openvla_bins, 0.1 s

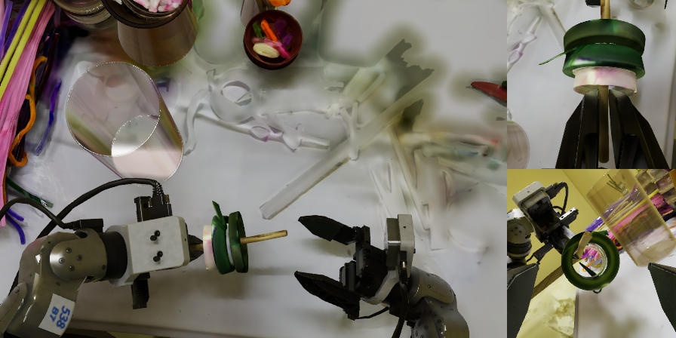R 61 92 745, -89 -40 -23, 10 -65 75, 81. L -68 90 733, 73 1 69, 15 97 -17, 7. Camera 864, 2 -16 -99

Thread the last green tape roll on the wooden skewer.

130 129 128 128 128 128 255 128 128 128 128 128 128 0
